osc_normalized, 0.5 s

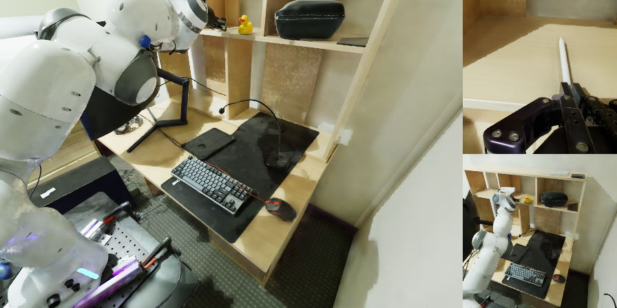R 928 167 505, 91 1 -40, 1 -100 1, 8. Camera 91 -482 625, 61 46 -64, 58 -81 -2

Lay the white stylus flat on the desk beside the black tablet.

[-0.389, 0.012, 0.052, 0.014, 0.011, 0.002, 1.00]
